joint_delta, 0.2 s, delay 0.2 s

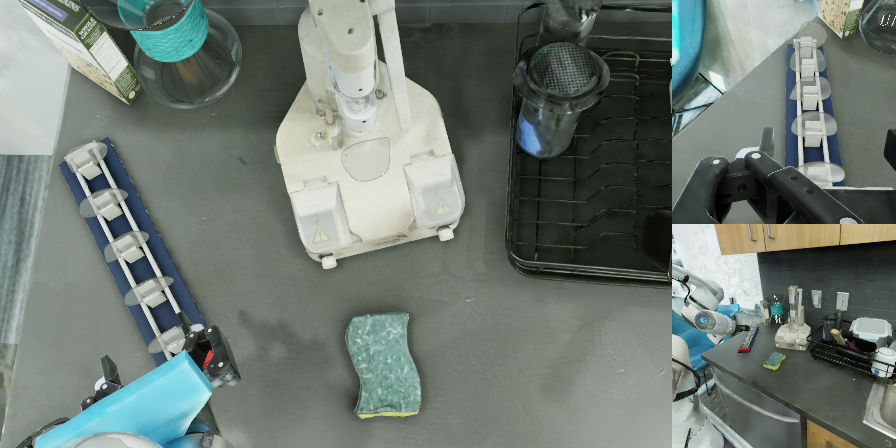R joints 142 33 -103 -155 155 150 53, 446 261 138, 73 46 -51, 53 -85 -2, 82. Camera 323 -10 888, 31 11 -95, 3 -99 -10

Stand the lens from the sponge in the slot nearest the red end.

R496520507502503501510499
